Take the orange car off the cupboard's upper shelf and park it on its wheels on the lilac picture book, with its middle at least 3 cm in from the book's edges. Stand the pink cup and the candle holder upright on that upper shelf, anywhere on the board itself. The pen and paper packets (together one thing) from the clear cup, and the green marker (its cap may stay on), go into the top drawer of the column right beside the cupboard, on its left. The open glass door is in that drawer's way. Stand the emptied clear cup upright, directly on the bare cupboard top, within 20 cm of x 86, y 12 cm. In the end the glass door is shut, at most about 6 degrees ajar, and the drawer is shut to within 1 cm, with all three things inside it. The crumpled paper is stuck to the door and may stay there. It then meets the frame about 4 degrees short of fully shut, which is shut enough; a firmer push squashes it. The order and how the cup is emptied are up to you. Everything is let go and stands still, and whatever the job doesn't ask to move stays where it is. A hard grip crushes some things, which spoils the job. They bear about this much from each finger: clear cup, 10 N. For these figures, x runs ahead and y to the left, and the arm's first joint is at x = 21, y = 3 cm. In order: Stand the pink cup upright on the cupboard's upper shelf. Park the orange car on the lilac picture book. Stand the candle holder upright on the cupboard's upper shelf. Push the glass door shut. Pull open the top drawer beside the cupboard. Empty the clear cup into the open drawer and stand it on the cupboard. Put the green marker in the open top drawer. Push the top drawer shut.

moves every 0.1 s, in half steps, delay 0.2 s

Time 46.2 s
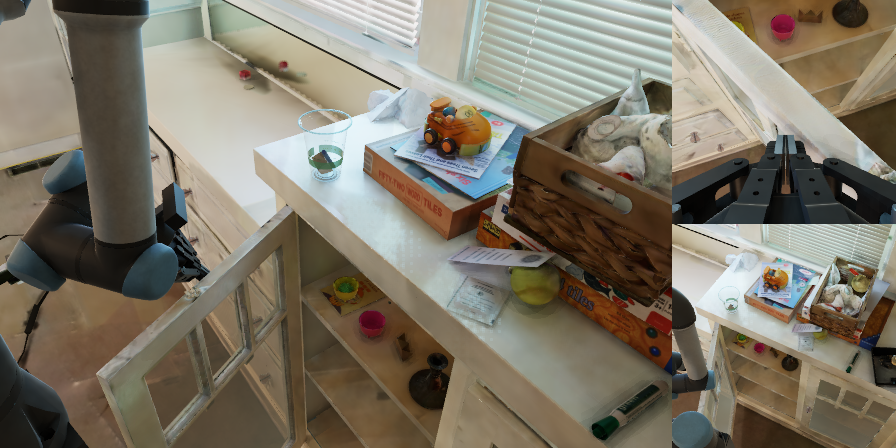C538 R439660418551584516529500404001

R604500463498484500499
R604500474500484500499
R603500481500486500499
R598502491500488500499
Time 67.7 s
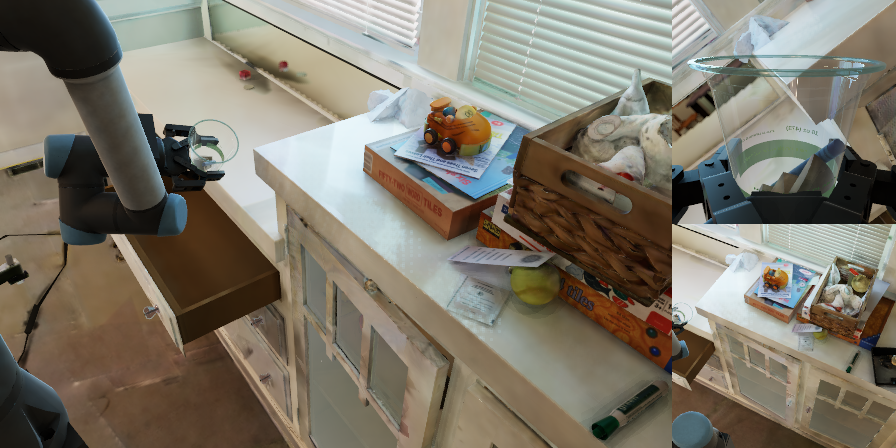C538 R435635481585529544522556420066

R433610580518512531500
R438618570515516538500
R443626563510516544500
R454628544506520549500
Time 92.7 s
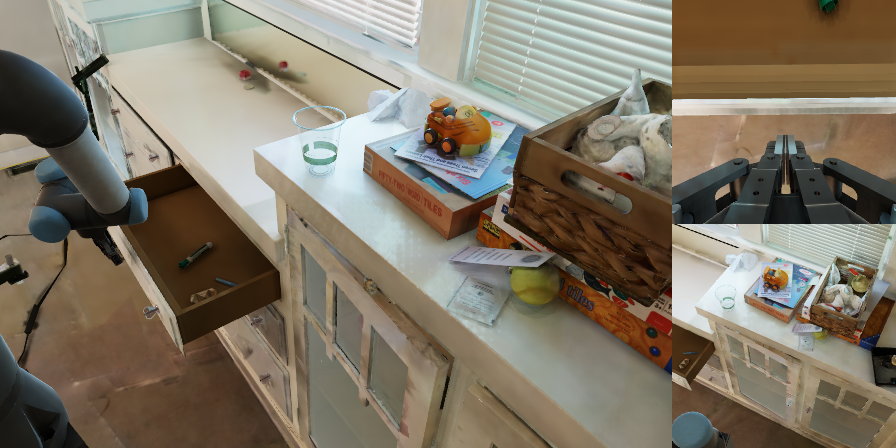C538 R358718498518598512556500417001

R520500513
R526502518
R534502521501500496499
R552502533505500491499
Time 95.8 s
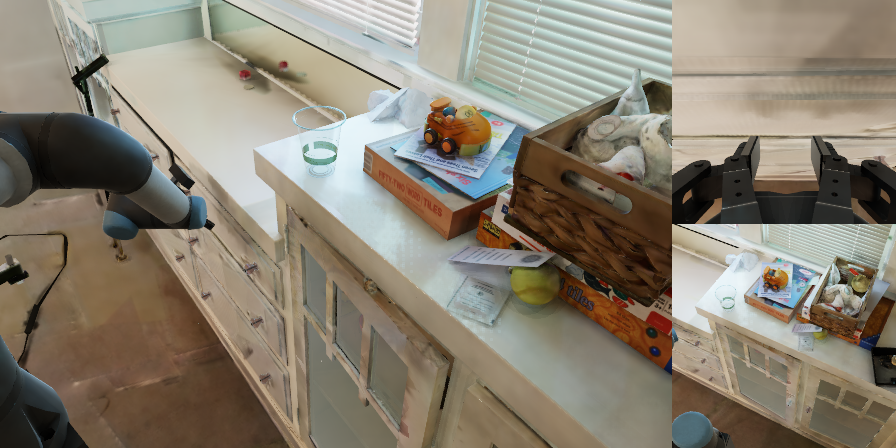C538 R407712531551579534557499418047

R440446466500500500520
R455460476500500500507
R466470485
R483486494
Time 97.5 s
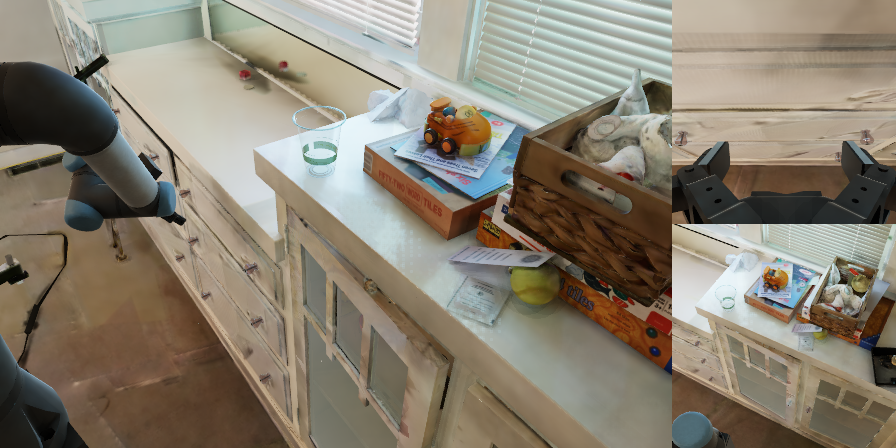C538 R393700523551579534557500418085

hold
hold
hold
hold
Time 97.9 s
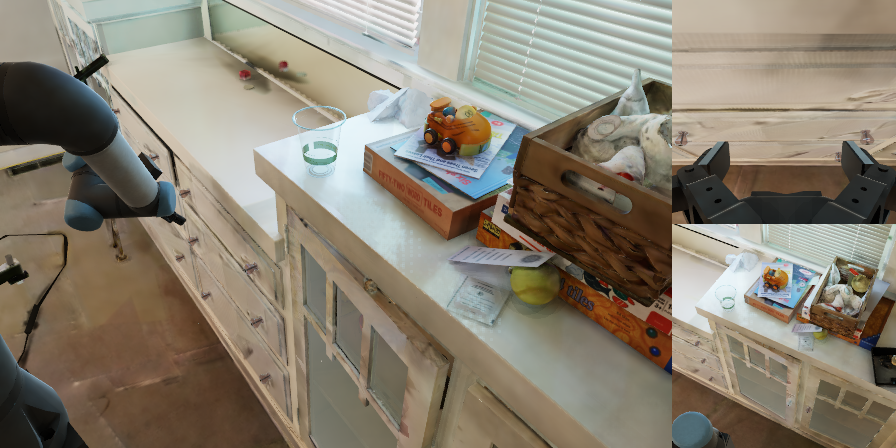C538 R393700523551579534557500418085

done
